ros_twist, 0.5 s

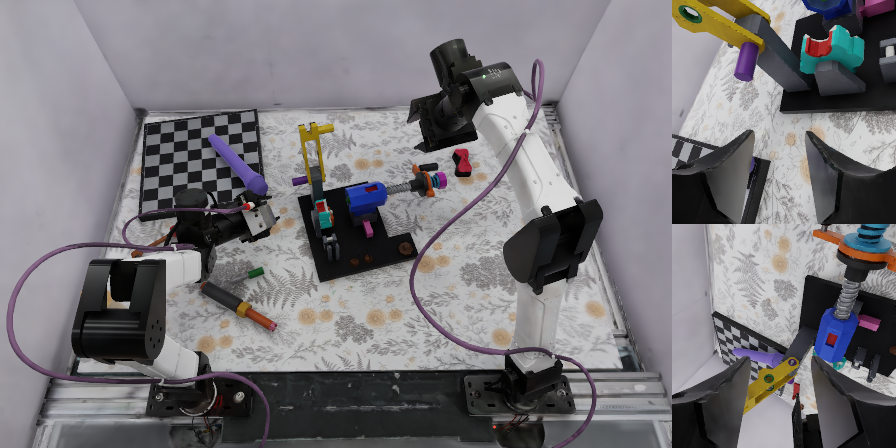R 450 -127 259, 48 7 -87, -84 -25 -48, 49. L 366 178 120, 56 -80 -24, -76 -37 -54, 44. Camera -181 24 963, 51 2 -86, 0 -100 -2

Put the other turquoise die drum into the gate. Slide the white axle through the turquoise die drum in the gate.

right_twist: {linear: {x: -0.020, y: -0.213, z: -0.078}, angular: {x: -0.39, y: 0.21, z: -0.10}}
right_gripper: {position: 0.056}
left_twist: {linear: {x: -0.035, y: 0.014, z: -0.017}, angular: {x: -0.38, y: 0.93, z: 0.44}}
left_gripper: {position: 0.049}
